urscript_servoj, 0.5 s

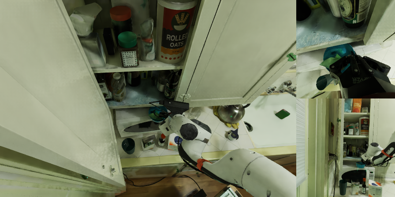R joints 12 -6 -21 -136 -48 169 -107, 624 -71 299, 63 -22 -75, -55 -80 -23, 7. Camera 312 252 1088, 49 -29 -82, -51 -86 1
servoj([0.2145, -0.1042, -0.3702, -2.3683, -0.8357, 2.9411, -1.8647])
rq_move(235)

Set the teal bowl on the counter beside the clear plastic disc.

servoj([0.2263, -0.1607, -0.3594, -2.3856, -0.8115, 2.8921, -1.8885])
rq_move(255)
